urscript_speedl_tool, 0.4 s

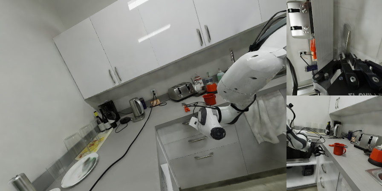R 279 493 734, 8 31 95, -2 95 -31, 15. Camera 413, -6 14 99, 93 38 0

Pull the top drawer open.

speedl(in_tool([0.000, 0.075, -0.239, 0.00, 0.00, 0.00]), a=5)
rq_move(255)
